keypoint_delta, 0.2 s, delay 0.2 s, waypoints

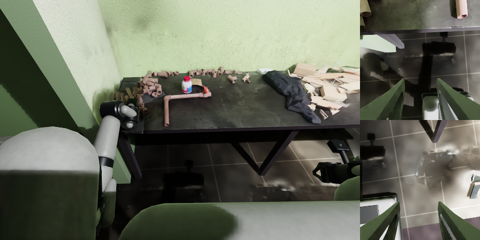R 532 583 287, 5 90 44, 99 -1 -10, 49. L -203 543 483, 0 89 46, 100 0 0, 42. Base. Camera 693, -1 71 70, 100 1 0

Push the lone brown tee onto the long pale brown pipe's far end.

R500500500496500500504500500 L501500500502501500493499499 B510498505
